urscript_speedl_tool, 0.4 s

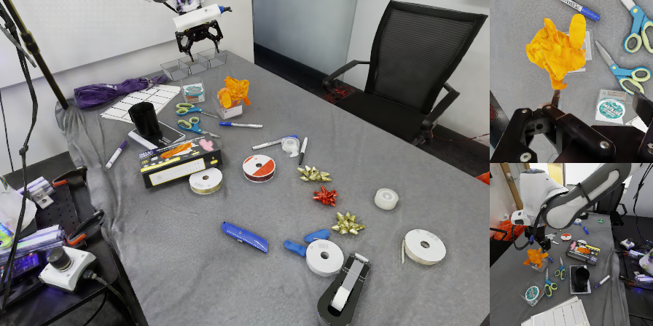R -160 385 975, 14 98 14, -95 17 -25, 88. Camera 624, -4 68 74, 100 6 0

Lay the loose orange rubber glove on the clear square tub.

halt
